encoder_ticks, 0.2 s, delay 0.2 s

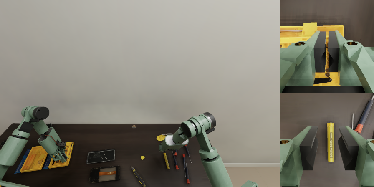R joints 120 -105 -97 -104 -7 112 18, 496 -148 114, 33 4 -94, 10 -100 -1, 25. L joints 63 87 -97 -87 -27 119 62, 479 431 36, -15 -21 -97, -97 -15 19, 3. Torso joints 653. Base. Camera 100 2 793, 80 0 -61, 0 -100 1
3416,856,946,867,1970,3327,2255,25,2759,3039,950,1053,1744,3398,2750,3,653,0,0,2048

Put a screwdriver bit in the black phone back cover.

3416,856,946,867,1970,3327,2255,24,2744,3036,949,1045,1738,3426,2742,0,653,0,0,2048
